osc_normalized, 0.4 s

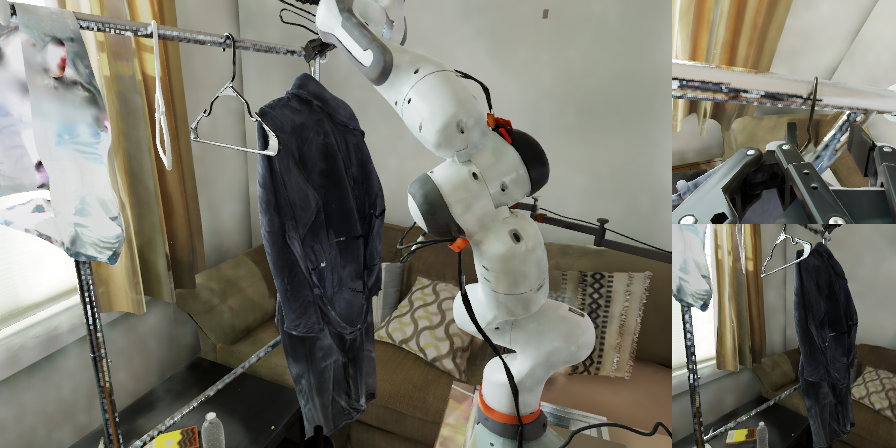R 557 -214 1174, 80 -48 -36, -37 -87 32, 43. Camera -7 840 1078, 41 -87 -28, -90 -43 0

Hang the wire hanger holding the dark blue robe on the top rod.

[-0.247, 0.150, 0.320, -0.011, 0.002, -0.001, -0.81]
